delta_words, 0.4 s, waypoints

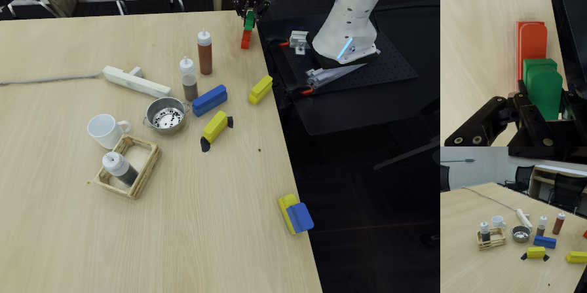R 118 545 814, 2 100 -1, 98 -2 -20, 31. Camera 621, 1 89 45, 100 -1 0

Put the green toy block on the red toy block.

R left 6 down 4 away 4 tipaway 0 close 31
